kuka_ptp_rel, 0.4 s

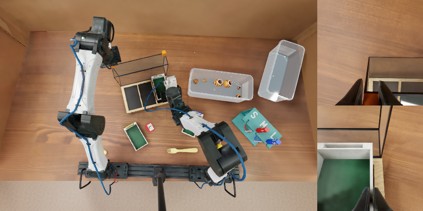R joints 32 114 51 28 12 8, 433 -29 55, 79 24 -57, 29 -96 0, 3. L joints -6 131 138 -82 -6 -19, 491 231 188, 25 9 -97, 28 -96 -1, 16. Camera 156 9 862, 20 0 -98, 4 -100 0

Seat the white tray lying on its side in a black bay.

R: PTP_REL {A1 -0.09, A2 -0.20, A3 -0.11, A4 -0.02, A5 -0.22, A6 -0.04}
R: GRIP(0.0)
L: GRIP(10.8)
